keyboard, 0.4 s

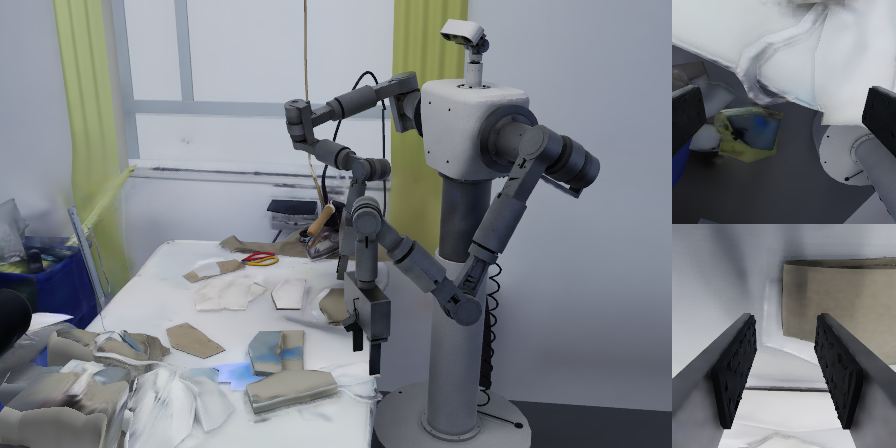R 15 811 1805, -17 98 0, 1 0 -100, 32. L 66 785 1296, 1 100 0, -31 1 95, 94. Camera 872, 0 34 94, 100 0 0

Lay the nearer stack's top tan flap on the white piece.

R> a2 f19 w1
